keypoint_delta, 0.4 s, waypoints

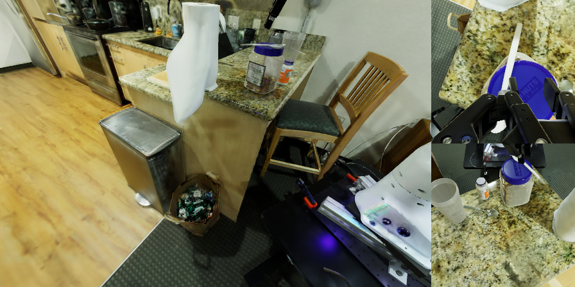R 196 85 759, -27 96 3, 18 2 98, 35. Camera 325, 4 67 74, 100 -6 0

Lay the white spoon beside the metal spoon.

R404518499557511500578509484
